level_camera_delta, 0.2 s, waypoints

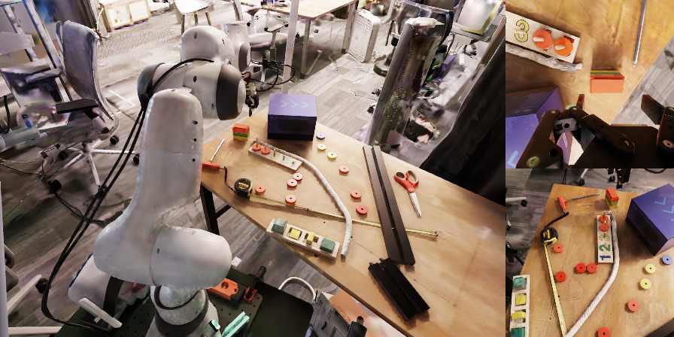R -56 661 1031, 0 100 -1, -97 1 26, 76. Camera 781, -1 68 73, 100 1 0

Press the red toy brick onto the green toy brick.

R499488500500500501501
